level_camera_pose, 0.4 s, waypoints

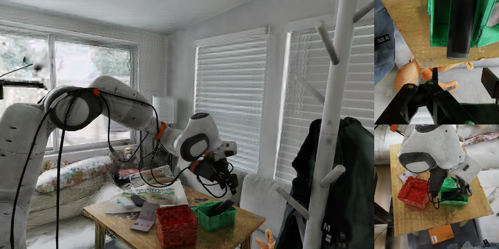R 183 389 928, 40 88 25, -55 1 83, 60. Camera 519, 1 14 99, 100 -4 0
R546597482540588525445501583060

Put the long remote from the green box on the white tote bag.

R551613486538589524448500585060
